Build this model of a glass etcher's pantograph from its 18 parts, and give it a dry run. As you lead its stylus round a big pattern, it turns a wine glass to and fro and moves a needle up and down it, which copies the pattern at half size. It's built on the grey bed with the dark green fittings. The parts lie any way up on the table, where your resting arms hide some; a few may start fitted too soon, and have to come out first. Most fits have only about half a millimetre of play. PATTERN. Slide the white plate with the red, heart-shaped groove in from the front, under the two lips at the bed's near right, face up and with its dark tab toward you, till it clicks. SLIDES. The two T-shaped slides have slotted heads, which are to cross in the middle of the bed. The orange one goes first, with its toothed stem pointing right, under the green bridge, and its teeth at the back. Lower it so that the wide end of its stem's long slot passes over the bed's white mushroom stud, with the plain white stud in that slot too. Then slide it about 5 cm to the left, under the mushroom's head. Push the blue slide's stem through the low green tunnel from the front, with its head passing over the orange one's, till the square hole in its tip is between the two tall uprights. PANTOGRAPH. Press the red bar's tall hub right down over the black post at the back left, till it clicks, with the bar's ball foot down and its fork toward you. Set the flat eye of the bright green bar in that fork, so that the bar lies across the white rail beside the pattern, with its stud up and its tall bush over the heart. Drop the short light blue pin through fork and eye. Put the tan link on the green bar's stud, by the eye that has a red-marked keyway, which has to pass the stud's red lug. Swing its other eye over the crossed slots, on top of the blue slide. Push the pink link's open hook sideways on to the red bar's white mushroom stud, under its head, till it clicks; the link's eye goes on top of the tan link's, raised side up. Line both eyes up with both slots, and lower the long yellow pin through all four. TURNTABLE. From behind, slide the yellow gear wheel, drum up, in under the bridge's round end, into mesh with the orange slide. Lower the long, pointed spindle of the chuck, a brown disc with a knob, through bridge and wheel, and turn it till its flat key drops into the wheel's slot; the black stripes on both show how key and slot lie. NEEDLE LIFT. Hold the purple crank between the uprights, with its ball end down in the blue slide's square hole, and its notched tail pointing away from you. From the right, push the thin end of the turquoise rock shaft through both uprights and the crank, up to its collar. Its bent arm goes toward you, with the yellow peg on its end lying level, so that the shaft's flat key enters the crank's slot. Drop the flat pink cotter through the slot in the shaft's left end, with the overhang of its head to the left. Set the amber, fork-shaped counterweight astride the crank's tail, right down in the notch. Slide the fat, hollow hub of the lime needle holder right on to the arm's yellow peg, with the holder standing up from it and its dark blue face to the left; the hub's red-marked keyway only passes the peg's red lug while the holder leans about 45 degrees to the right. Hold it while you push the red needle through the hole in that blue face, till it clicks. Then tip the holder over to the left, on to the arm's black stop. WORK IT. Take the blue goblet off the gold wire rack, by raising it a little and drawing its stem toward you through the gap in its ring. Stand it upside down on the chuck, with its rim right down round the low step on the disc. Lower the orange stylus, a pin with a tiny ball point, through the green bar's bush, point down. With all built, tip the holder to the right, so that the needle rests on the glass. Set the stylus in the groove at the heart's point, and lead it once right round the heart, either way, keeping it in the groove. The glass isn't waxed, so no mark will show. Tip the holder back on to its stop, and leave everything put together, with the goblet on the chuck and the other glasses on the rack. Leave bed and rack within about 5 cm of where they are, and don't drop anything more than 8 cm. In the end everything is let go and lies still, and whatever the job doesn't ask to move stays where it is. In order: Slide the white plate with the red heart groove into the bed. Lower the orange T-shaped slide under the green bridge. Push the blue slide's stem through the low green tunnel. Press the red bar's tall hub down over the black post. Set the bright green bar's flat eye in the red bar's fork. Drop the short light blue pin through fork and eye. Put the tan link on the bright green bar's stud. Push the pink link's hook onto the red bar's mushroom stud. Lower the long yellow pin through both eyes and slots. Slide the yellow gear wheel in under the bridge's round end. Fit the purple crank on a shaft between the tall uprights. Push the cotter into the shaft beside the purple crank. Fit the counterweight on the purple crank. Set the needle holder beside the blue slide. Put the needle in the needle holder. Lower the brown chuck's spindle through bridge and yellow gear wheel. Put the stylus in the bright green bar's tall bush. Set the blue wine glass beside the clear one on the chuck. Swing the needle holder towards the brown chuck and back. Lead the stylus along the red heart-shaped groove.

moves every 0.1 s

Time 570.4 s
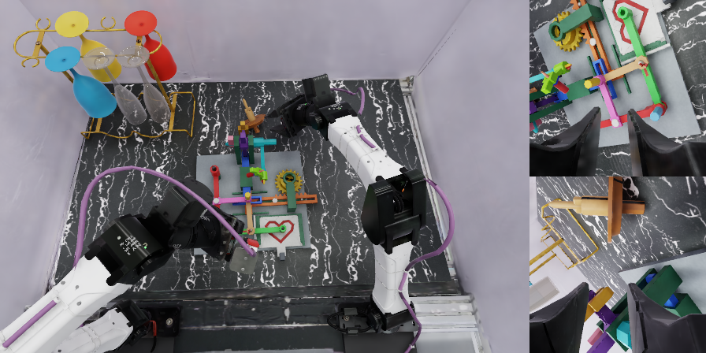C568 R506681368450573547541568439036 L483657283565575512469540414026

R502507505498506502500
R502505505500504502500
R501506504500504501500
R501506504500503501500
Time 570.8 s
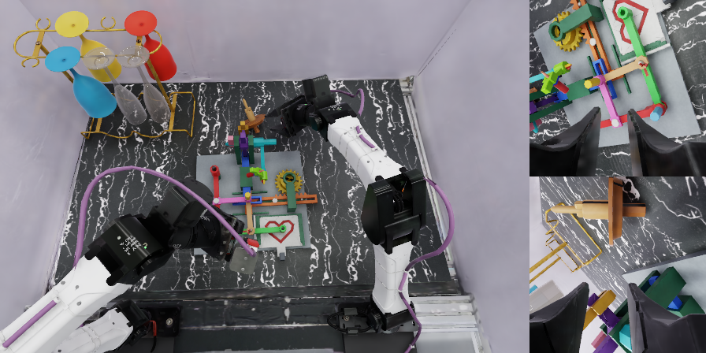C568 R506681368451572548539568438036 L483657283565575512469540414026

R502506503
R501504502
R501504501
R501505500
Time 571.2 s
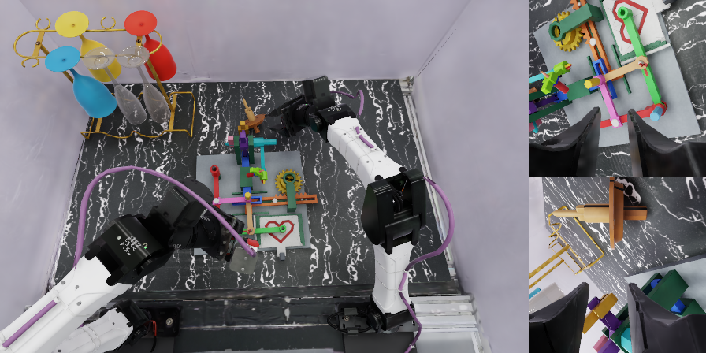C568 R506682369451572549537568437036 L483657283565575512469540414026

R501504500
R501503500
R501503499
R501503499
R501503499
R501502500
R501502500
hold
R500502499
R499502499
R499502499
R499502499
R499502499
R499502499
R496507502
R493511505
R488520510
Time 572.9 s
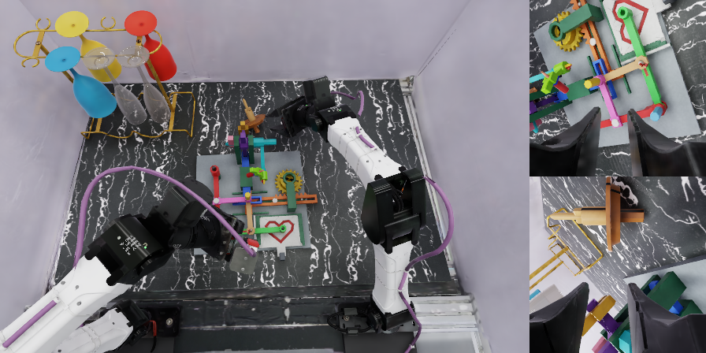C568 R507684369451573549537567436036 L483657283565575512469540414026

R484526516
R483523519
R481516519502499501500
R481507516503499502500
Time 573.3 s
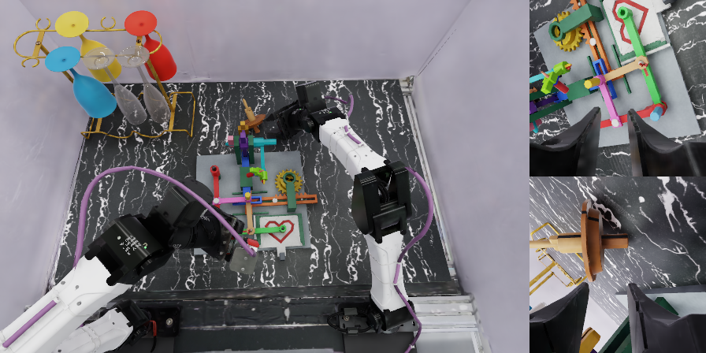C568 R504694373452575546538565435036 L483657283565575512469540414026

R482502515504499502500
R485503512503499502500
R485503512503499502500
R487502510503499502500
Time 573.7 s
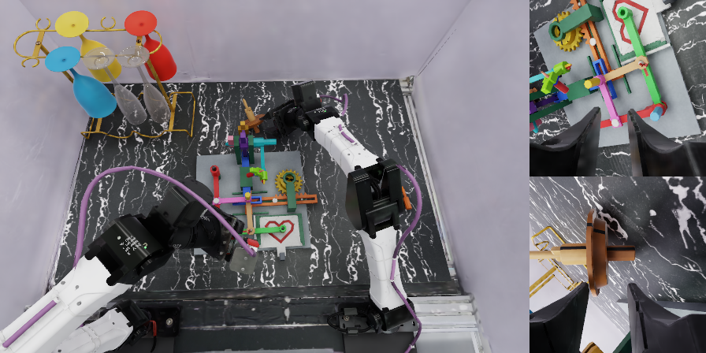C568 R502696376452574547538566436036 L483657283565575512469540414026

R487501509503499502500
R487500508503499502500
R486500509503499502500
R487499508503499502500
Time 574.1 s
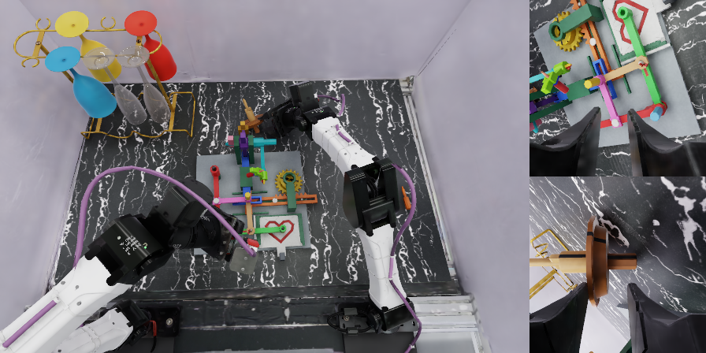C568 R500698377451573547539567436036 L483657283565575512469540414026

R488499507
R488499507
R489497507503499502500
R489496506
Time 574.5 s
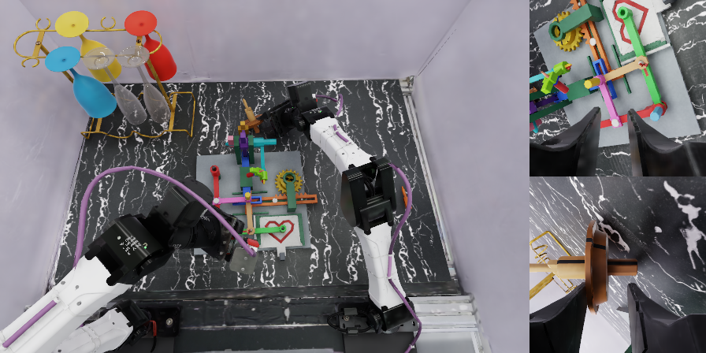C568 R500699378451573547539567437036 L483657283565575512469540414026

R490496504
R491495504
R491495504
R491495504
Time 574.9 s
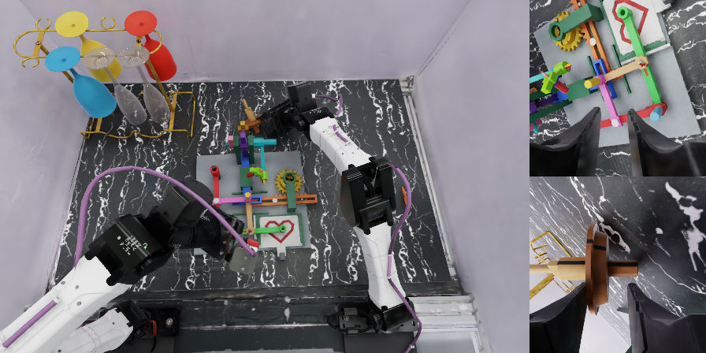C568 R499699378451573548539567437036 L483657283565575512469540414026

R491495504
R494497502
R498499501
hold
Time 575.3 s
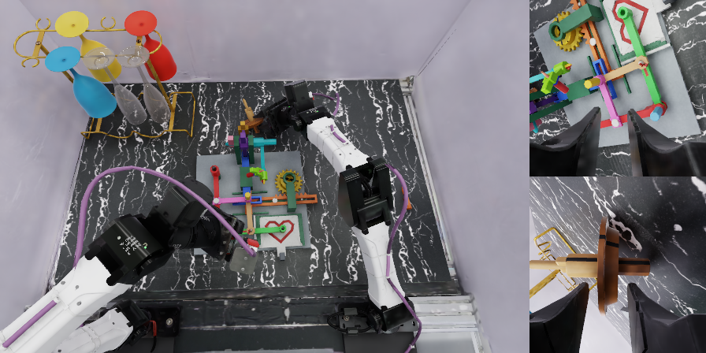C568 R497698379449571549538569439036 L483657283565575512469540414026

R502501500
R502501500
R502501500
R502501500
R502501500
R502501500
hold
R501501499499500499464
R500501499499500499464
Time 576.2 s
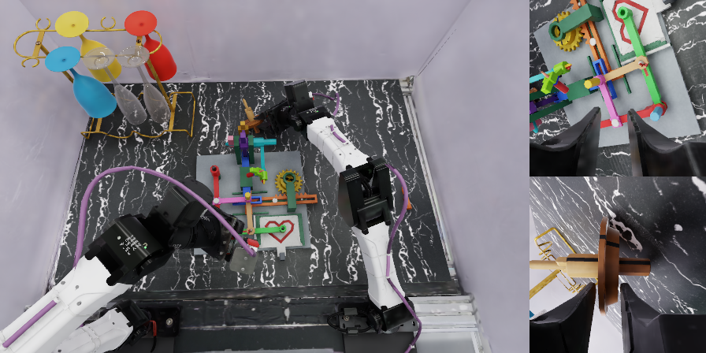C568 R497698379449571549538569438019 L483657283565575512469540414026

R500501499499500499477
R500500500500500500486
R500500500500500500486
R500500500500500500486
R502494499
R505487499501501500490
R506479499503499500490
R507470499505498500490
R505461498509492498490
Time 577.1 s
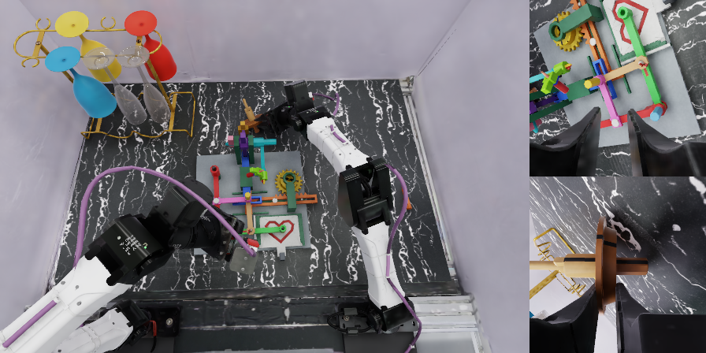C568 R497698379450572548539569438015 L483657283565575512469540414026

R505452498514487496490
R505441498518482494490
R502431499522479494490
R500422499525477495490
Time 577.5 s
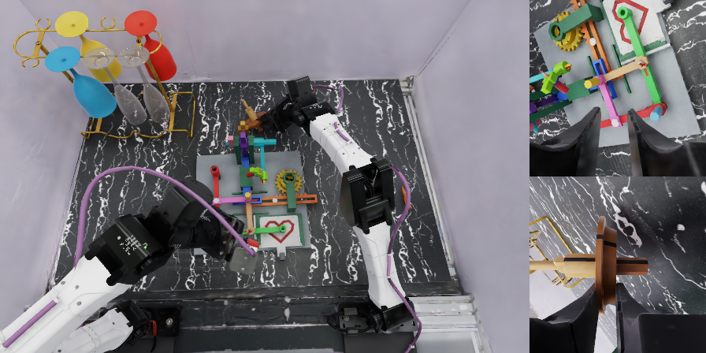C568 R498694379448571548551570450015 L483657283565575512469540414026

R498419497527476495490
R498421493527475495490
R499424491527475494490
R500426489527476494490
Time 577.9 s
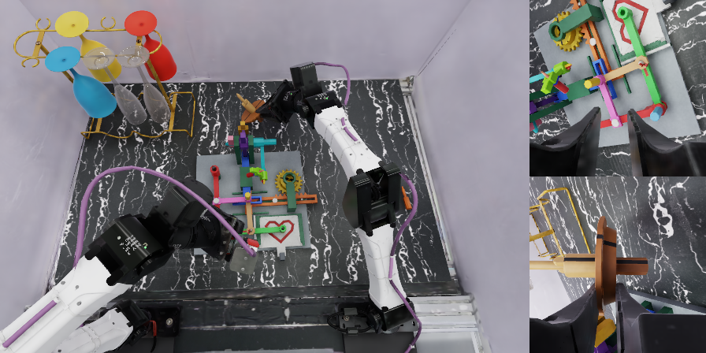C568 R497681378442565549563574475015 L483657283565575512469540414026

R500427487527476494490
R500426484528476494490
R500424482528476494490
R500424479529477494490
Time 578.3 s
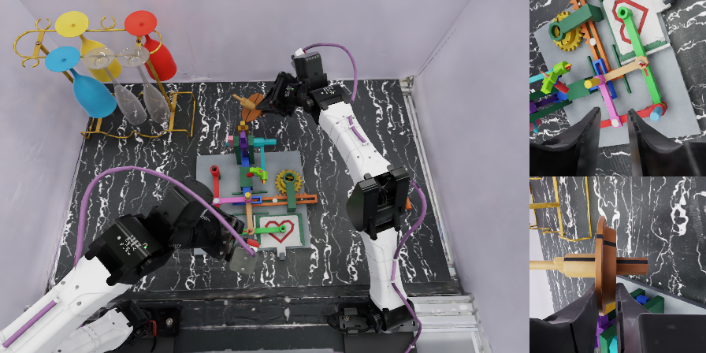C568 R497670374437561548570571501015 L483657283565575512469540414026

R500424477530477494490
R499427474530477494490
R498433470529477494490
R498441467528478494490
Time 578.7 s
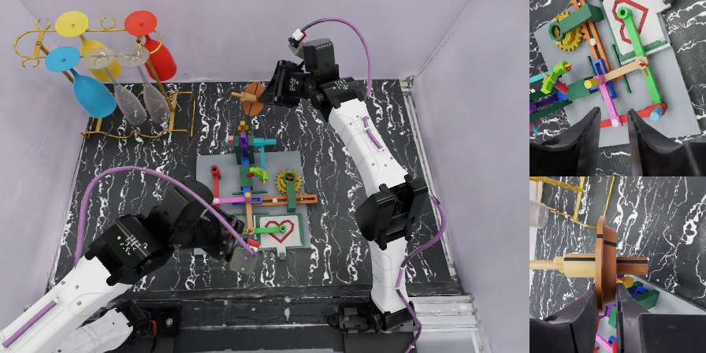C568 R499655369432554550572563529015 L483657283565575512469540414026

R498447465527478493490
R496448463529478494490
R493445462531478494490
R493445459531478495490
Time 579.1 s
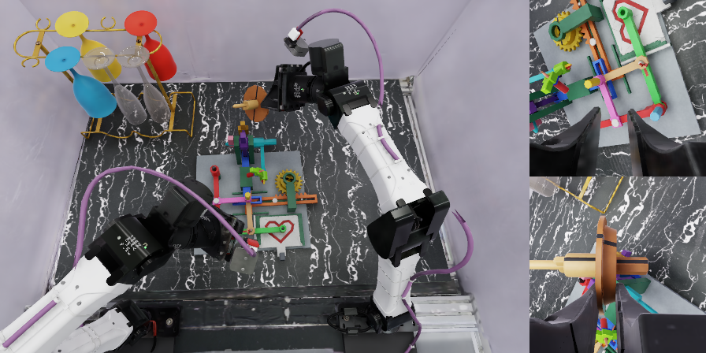C568 R499647360428551548570550551015 L483657283565575512469540414026

R493443460533479495490
R494452471527483498490
R494458473525485498490
R494463476523486499490
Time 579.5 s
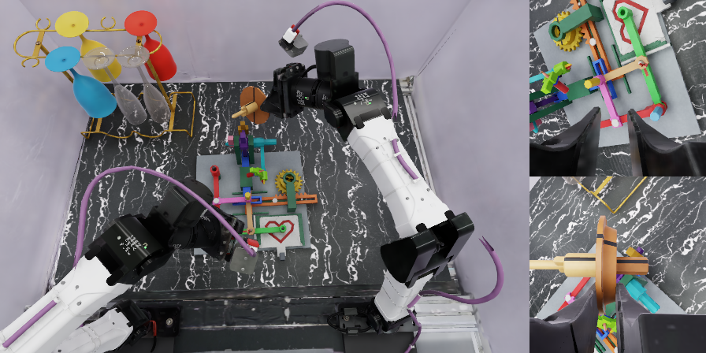C568 R499638352424545547564535569015 L483657283565575512469540414026

R495469474521486498490
R495470478518488499490
R495467479519489500490
R495470481518490501490
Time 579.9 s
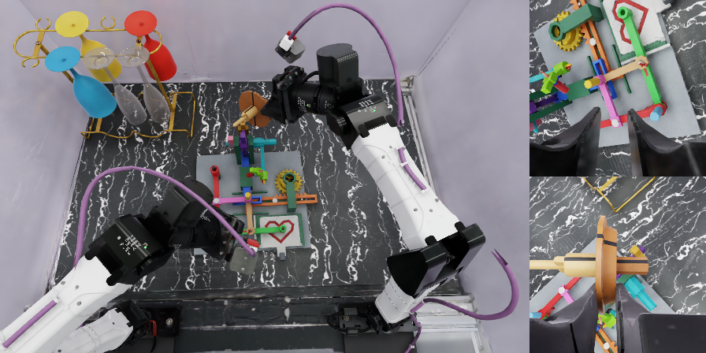C568 R499635347422543546559525577015 L483657283565575512469540414026

R495473480516491501490
R494472481515491501490
R495472483515492501490
R495473483515492501490
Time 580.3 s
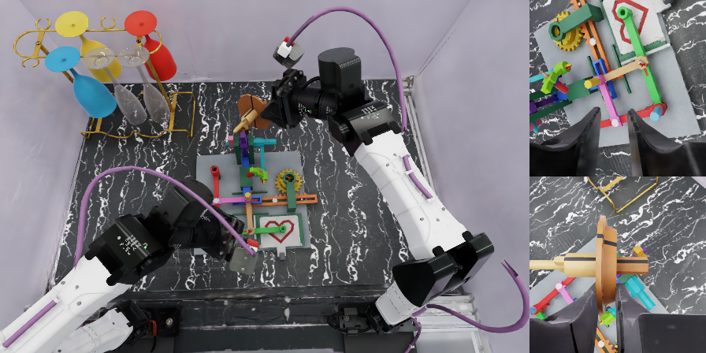C568 R498633344421542545556519581015 L483657283565575512469540414026

R496474482514492501490
R496475484513493502490
R496476487511493503490
R496478489510494503490
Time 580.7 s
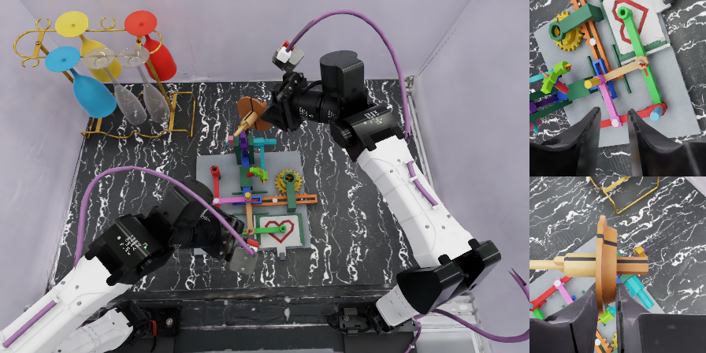C568 R498632342420541545554515583015 L483657283565575512469540414026

R496480491509495503490
R496480491508496503490
R496481491508496503490
R496481492507496503490
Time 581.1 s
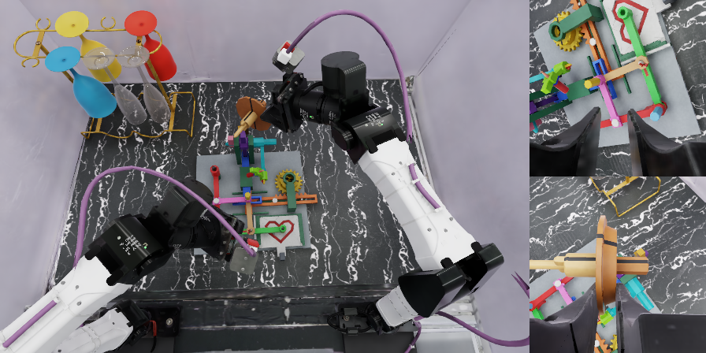C568 R498630340419538544552512584015 L483657283565575512469540414026

R497485494506497502490
R498492498503498501490
hold
R500506501
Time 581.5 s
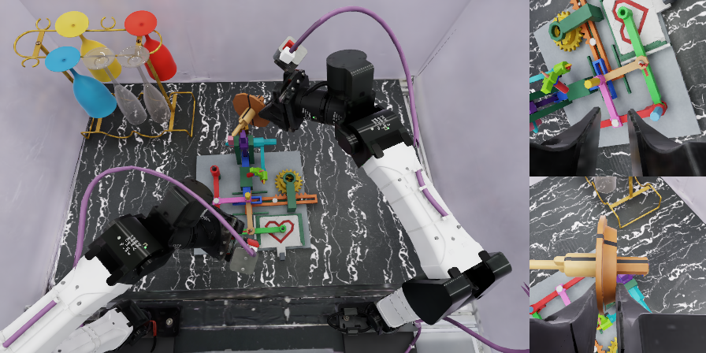C568 R497625339417534544549509587015 L483657283565575512469540414026

R501507502
R501507502
R501507502
R501507502
R500506502
R500507502
R500506502
R500505502
R501503501
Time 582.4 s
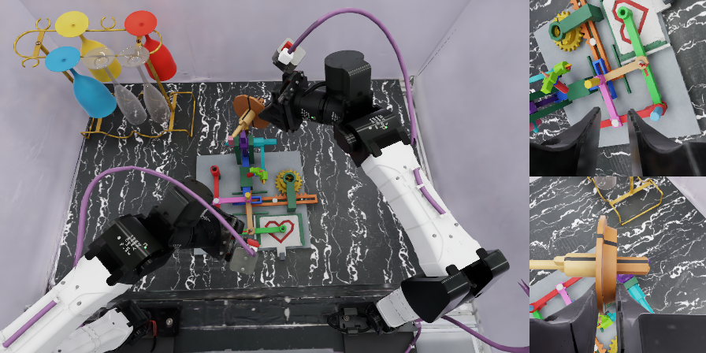C568 R497627339417535543549510586015 L483657283565575512469540414026

hold
R501498500
R501497500
R501497501
R501497500
R501497500
R501497500
R501497501
R500497500
R500492489508497499490
R499488477515493497490
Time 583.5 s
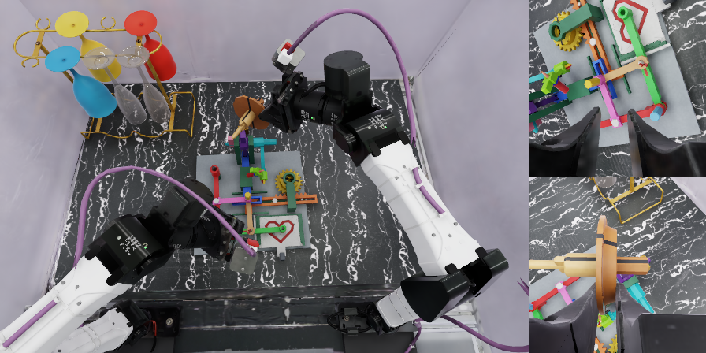C568 R498628338417536543549509587015 L483657283565575512469540414026

R500484467521490495490
R498477460527487495490
R497473462531486496490
R497478465531486496490
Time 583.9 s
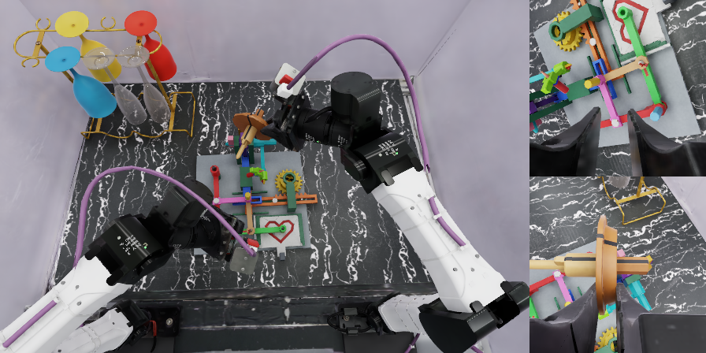C568 R498624327414532541539489591015 L483657283565575512469540414026

R497486468530487495490
R496491470530486495490
R495495471530487495490
R496495472531487496490
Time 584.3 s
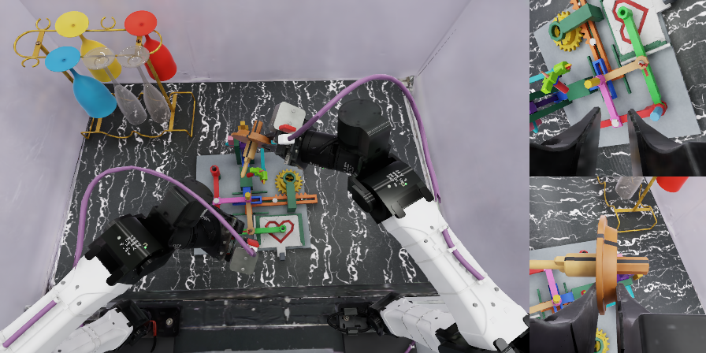C568 R498624317412527538527465589015 L483657283565575512469540414026

R496497473531487496490
R496498475532487497490
R496500478532487497490
R495503480532487497490
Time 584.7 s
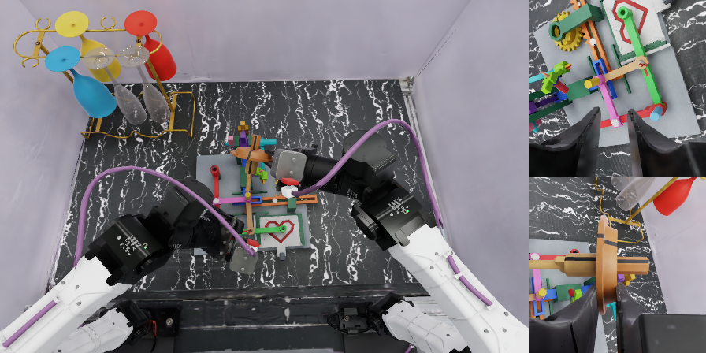C568 R499627310409522534516442580015 L483657283565575512469540414026

R495506482532488497490 L495499497499499499516
R495508483532488498490 L491498494497497498516
R495510484533488498490 L484494490494494496512
R495511486533488498490 L478490486491491494500
